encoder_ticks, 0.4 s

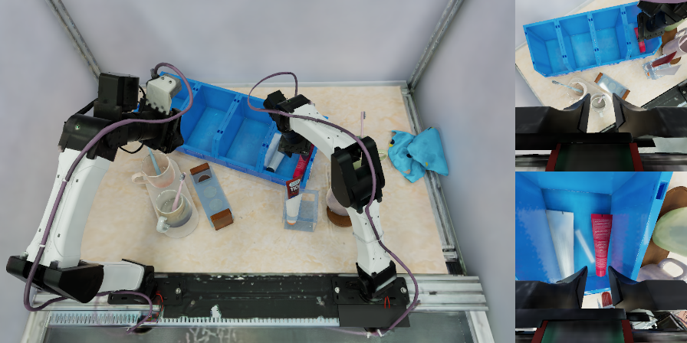R joints 30 127 109 -66 24 46, 400 -130 75, 28 -29 -92, -34 -92 19, 44. L joints -15 76 95 -64 12 11, 302 194 321, 62 -38 -69, -52 -86 1, 45. Camera -159 -26 964, 49 2 -87, 0 -100 -3
2386,3488,3292,1301,2319,2572,44,1883,2910,3132,1325,2186,2171,45

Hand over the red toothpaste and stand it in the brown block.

2412,3545,3331,1233,2391,2621,44,1883,2910,3132,1325,2186,2171,46
